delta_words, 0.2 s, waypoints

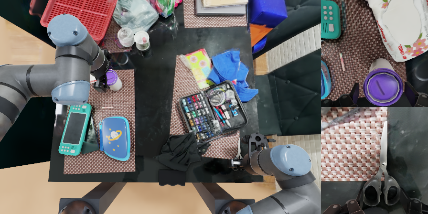R 322 747 -120, -1 98 -21, 100 0 -7, 65. L -207 655 227, 1 100 -1, 9 1 100, 80. Camera 755, 0 99 17, 100 0 0

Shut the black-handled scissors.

R right 1 near 1 open 16 L right 1 up 23 away 1 tipaway 0 open 1
